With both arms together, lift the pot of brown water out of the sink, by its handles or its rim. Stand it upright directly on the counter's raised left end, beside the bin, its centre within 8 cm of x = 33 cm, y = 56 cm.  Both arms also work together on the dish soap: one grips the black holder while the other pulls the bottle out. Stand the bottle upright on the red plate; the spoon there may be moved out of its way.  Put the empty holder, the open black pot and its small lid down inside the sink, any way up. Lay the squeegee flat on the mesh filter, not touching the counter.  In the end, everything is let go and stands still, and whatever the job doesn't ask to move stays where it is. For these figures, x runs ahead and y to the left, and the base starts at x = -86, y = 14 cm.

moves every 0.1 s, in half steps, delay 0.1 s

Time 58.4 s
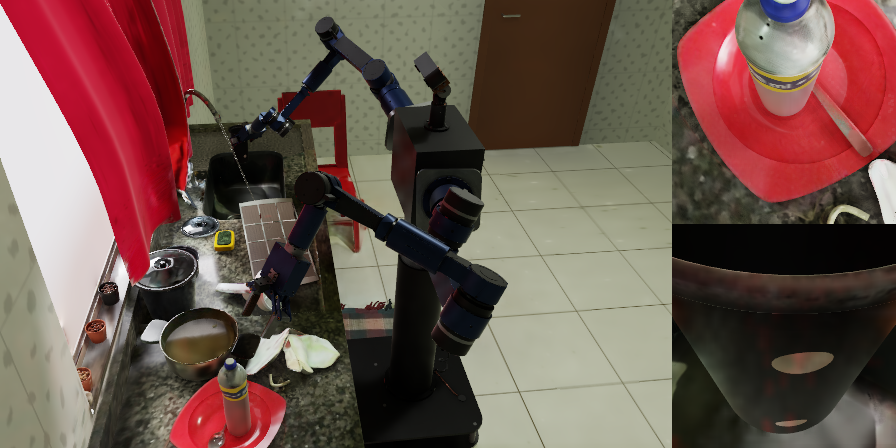C534 R406777810458566563583500555072 L455717480454582467443500582074 E500537

R497610510
R497610506
R500608502
R500598498
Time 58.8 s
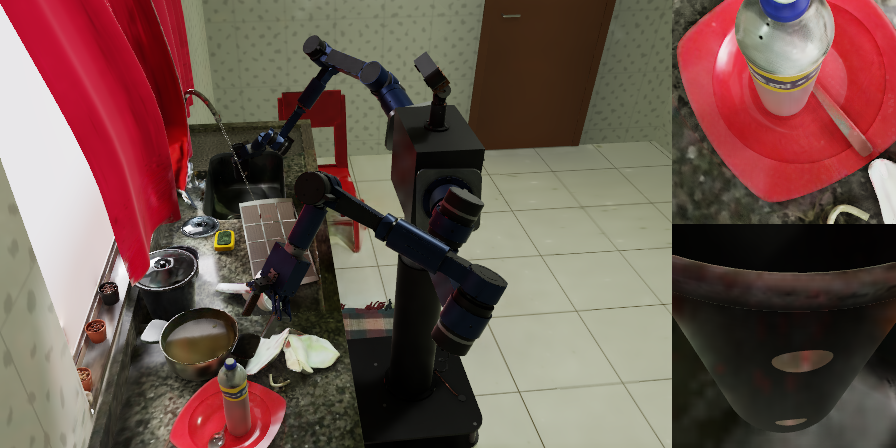C534 R405800813459566563584500554072 L455717480454582467443500582074 E500537

R500584498
R500558498
R502538496
R502518496500500500514
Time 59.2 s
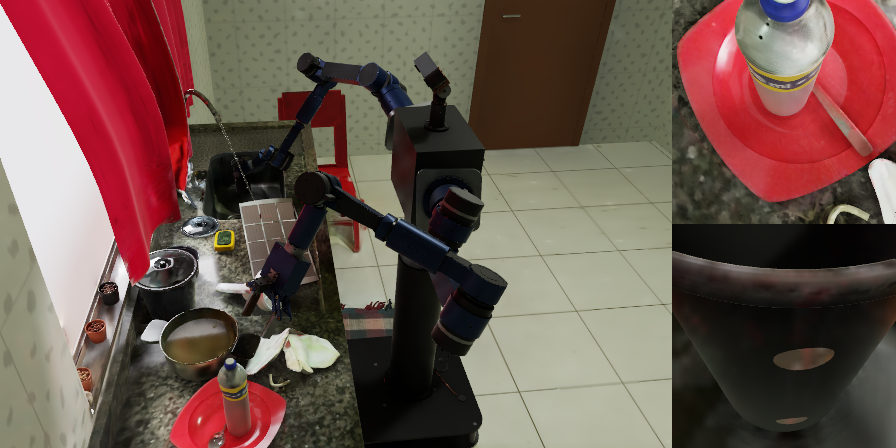C534 R405812812459566563584499554072 L455717480454582467443501582074 E500537

R502504500500500500505
hold
hold
hold
